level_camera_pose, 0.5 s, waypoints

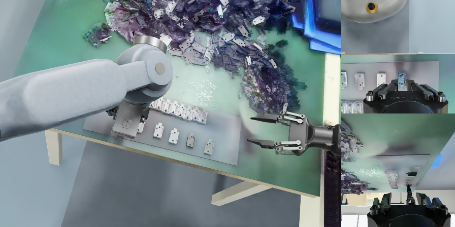R 397 771 284, -89 42 19, -22 0 -98, 53. L 101 852 308, 1 100 8, -98 0 21, 17. Camera 864, 23 90 36, 97 -25 0
R599693321411542519478500402053 L525713327501600508402500521017

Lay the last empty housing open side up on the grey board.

R599693321411542519479500402054 L525713327501600509402500521054
